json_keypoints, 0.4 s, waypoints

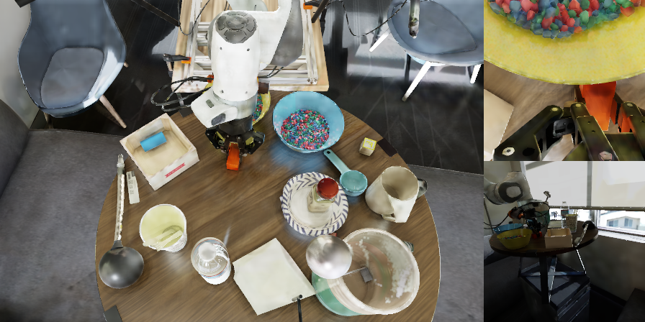R 534 -50 18, 18 -3 -98, 19 98 0, 29. Camera 900 -31 719, -45 0 -89, 1 100 0
{"arm": {"points": [512.4, -46.0, 136.0, 529.5, -73.8, 18.0, 538.9, -25.9, 18.1]}}

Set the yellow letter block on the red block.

{"arm": {"points": [511.0, -45.4, 146.1, 525.4, -82.1, 27.8, 538.2, -15.7, 28.1]}}
